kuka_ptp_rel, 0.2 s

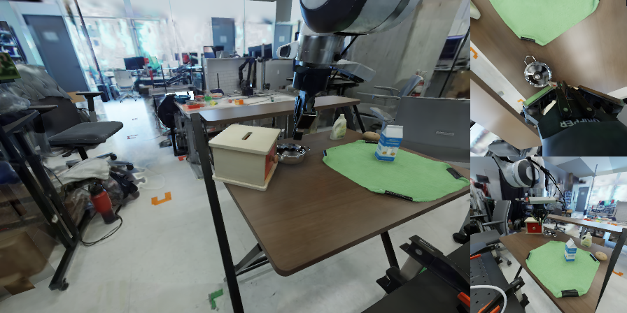R joints 17 34 -5 -108 7 149 -54, 645 140 109, 10 4 -99, -88 48 -7, 11. Camera 260 448 288, 84 -29 -46, -34 -94 -3

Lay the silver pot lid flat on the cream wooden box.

PTP_REL {A1 -1.38, A2 2.36, A3 0.41, A4 5.77, A5 -1.42, A6 -5.08, A7 -3.61}
GRIP(51.6)
